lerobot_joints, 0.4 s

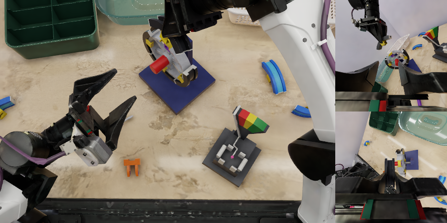R joints 33 117 141 -75 -20 11, 353 0 306, 30 61 -73, 54 -74 -39, 30. L joints -29 54 13 57 28 37, 252 94 254, 51 -82 24, -52 -52 -68, 61. Camera -2 -2 848, 33 1 -94, 1 -100 -1
{"right_j1.pos": 32.7, "right_j2.pos": 117.2, "right_j3.pos": 141.4, "right_j4.pos": -74.8, "right_j5.pos": -20.1, "right_j6.pos": 11.4, "right_grip.pos": 35, "left_j1.pos": -28.9, "left_j2.pos": 54.1, "left_j3.pos": 12.7, "left_j4.pos": 57.5, "left_j5.pos": 28.3, "left_j6.pos": 36.8, "left_grip.pos": 72}

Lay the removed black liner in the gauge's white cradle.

{"right_j1.pos": 27.1, "right_j2.pos": 114.9, "right_j3.pos": 134.7, "right_j4.pos": -73.4, "right_j5.pos": -38.3, "right_j6.pos": 24.8, "right_grip.pos": 19, "left_j1.pos": -30.7, "left_j2.pos": 63.1, "left_j3.pos": 20.5, "left_j4.pos": 63.3, "left_j5.pos": 35.4, "left_j6.pos": 56.5, "left_grip.pos": 72}
